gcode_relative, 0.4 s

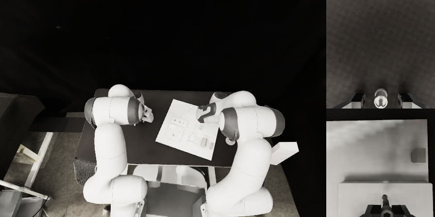R 533 -230 63, 0 0 -100, -28 -96 0, 11. L 532 259 17, 0 0 -100, -28 -96 0, 38. Camera -145 49 1152, 57 4 -82, 7 -100 1

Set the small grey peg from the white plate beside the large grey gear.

T1 G91 G1 X-48.3 Y-20.4 Z5.6 A0.1 B0.1 C-0.1 S0.0
T2 G91 G1 X0.0 Y0.0 Z0.0 A0.0 B0.0 C0.0 S37.4
